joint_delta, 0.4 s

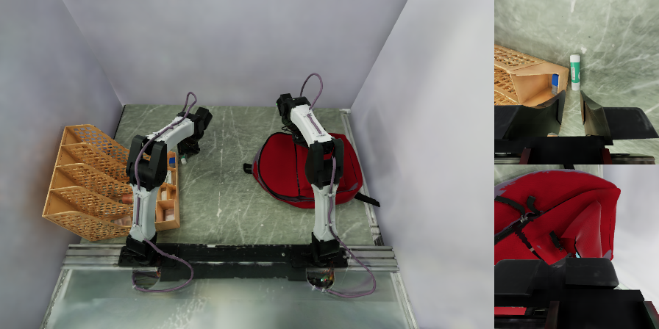R joints 14 130 118 -78 39 26, 420 -300 124, 16 -61 -77, -27 -78 57, 0. L joints -22 126 100 -60 -31 -36, 409 226 51, 24 45 -86, 34 -87 -36, 31. Camera -185 -18 960, 52 -2 -85, 0 -100 3

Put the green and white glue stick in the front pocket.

L528455413593563505501
